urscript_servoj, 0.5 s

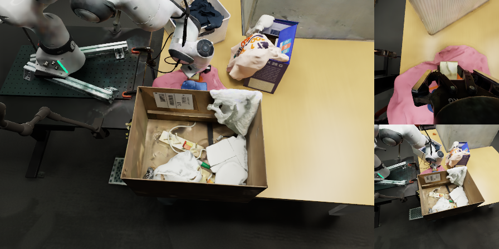R joints -21 56 23 -105 6 148 77, 572 98 28, -14 40 -90, 99 7 -12, 56. Camera 621 -731 1046, -5 46 -89, 99 10 0
servoj([-0.3652, 0.9690, 0.4094, -1.8409, 0.1066, 2.5858, 1.3364])
rq_move(94)

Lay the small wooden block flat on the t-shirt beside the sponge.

servoj([-0.3705, 0.9463, 0.4132, -1.8582, 0.1087, 2.5782, 1.3400])
rq_move(48)
